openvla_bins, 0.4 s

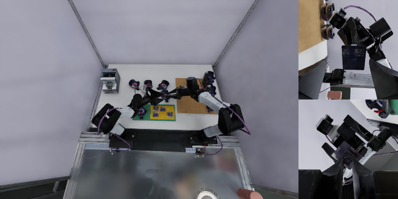R 134 -36 880, -86 6 50, 18 96 20, 15. L 89 -21 883, 84 -46 27, -1 -51 -86, 77. Camera 966, -3 -47 -88

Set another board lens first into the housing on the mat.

128 128 128 128 128 128 0 129 129 129 127 128 129 224
